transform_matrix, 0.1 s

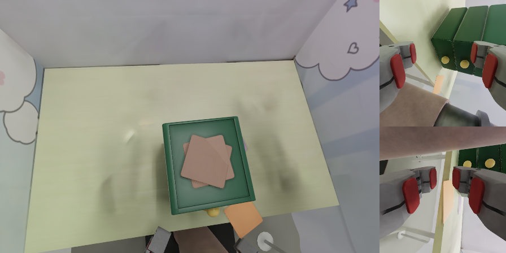R 64 -104 7, 74 60 -30, 30 9 95, 38. L 139 136 91, 75 -50 -44, 36 -24 90, 106. Camera 285 102 629, 26 -14 -95, -11 -99 12
right matrix: -0.595 0.304 0.745 0.064 0.796 0.093 0.598 -0.104 0.112 0.948 -0.297 0.007; gripper: 0.038
left matrix: 0.554 0.363 0.749 0.139 0.832 -0.242 -0.498 0.136 0.000 0.900 -0.436 0.091; gripper: 0.106

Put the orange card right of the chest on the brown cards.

right matrix: -0.562 0.251 0.788 0.065 0.826 0.137 0.546 -0.115 0.029 0.958 -0.285 0.007
left matrix: 0.555 0.371 0.745 0.136 0.832 -0.242 -0.500 0.135 -0.005 0.897 -0.442 0.089
